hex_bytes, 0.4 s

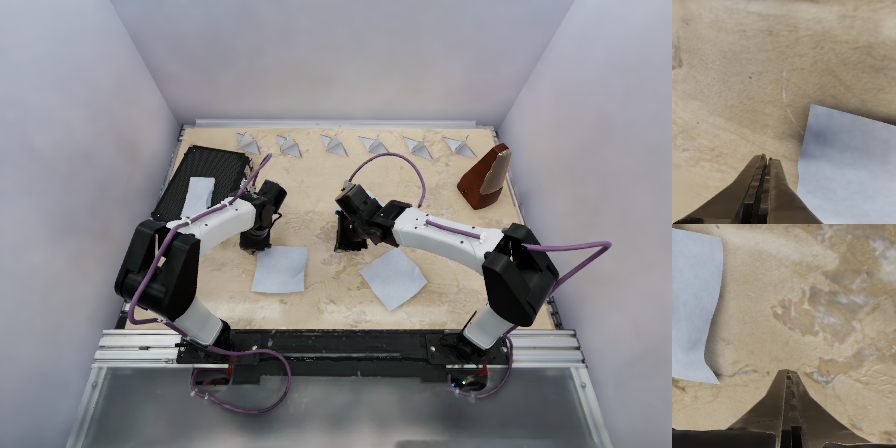R 7 770 350, -41 86 31, 91 40 11, 0. L -232 820 363, -31 93 21, 95 31 6, 1. Camera 856, 0 88 48, 100 0 0

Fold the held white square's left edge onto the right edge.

6B567A9D295674487FFFF6C98BA71941D71477549A
